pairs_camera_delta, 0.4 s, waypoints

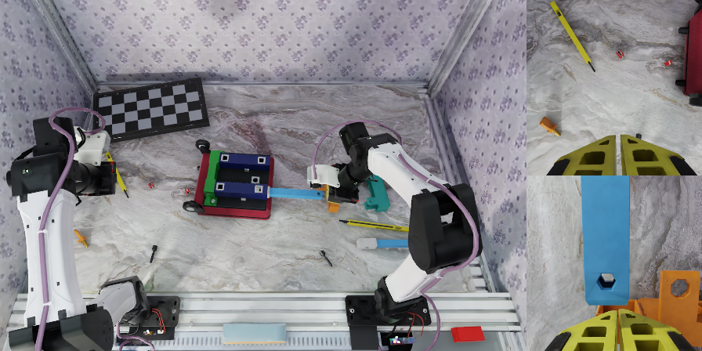R 180 54 982, -32 47 82, 6 -86 51, 0. L -341 10 801, 0 4 100, 100 -2 1, 0. Camera 953, 0 -50 -86

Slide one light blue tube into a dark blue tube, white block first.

R: position x=-8 y=+4 z=-11 rotation rx=+0.0 ry=-1.8 rz=+6.3 | L: position x=+0 y=+0 z=+0 rotation rx=+0.0 ry=+0.1 rz=+0.0
